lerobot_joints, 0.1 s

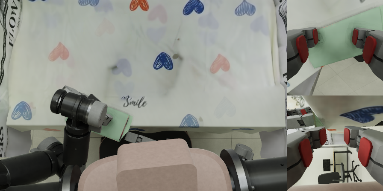R joints -121 105 -96 59 103 -63 111, 167 65 -42, 43 90 -4, -3 -3 -100, 46. L joints -101 -122 -56 111 -156 130 22, 271 165 21, 9 -9 -99, -75 -66 -1, 90. Camera 81 16 1173, 19 -2 -98, -11 -99 0
{"right_j1.pos": -120.7, "right_j2.pos": 105.1, "right_j3.pos": -96.0, "right_j4.pos": 58.6, "right_j5.pos": 103.4, "right_j6.pos": -63.3, "right_j7.pos": 111.4, "right_grip.pos": 43, "left_j1.pos": -100.9, "left_j2.pos": -122.1, "left_j3.pos": -55.5, "left_j4.pos": 111.3, "left_j5.pos": -155.9, "left_j6.pos": 129.5, "left_j7.pos": 22.4, "left_grip.pos": 85}

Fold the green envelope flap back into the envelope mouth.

{"right_j1.pos": -119.8, "right_j2.pos": 105.6, "right_j3.pos": -95.6, "right_j4.pos": 56.9, "right_j5.pos": 103.6, "right_j6.pos": -63.8, "right_j7.pos": 110.5, "right_grip.pos": 43, "left_j1.pos": -100.9, "left_j2.pos": -122.1, "left_j3.pos": -55.5, "left_j4.pos": 111.3, "left_j5.pos": -155.9, "left_j6.pos": 129.5, "left_j7.pos": 22.4, "left_grip.pos": 84}
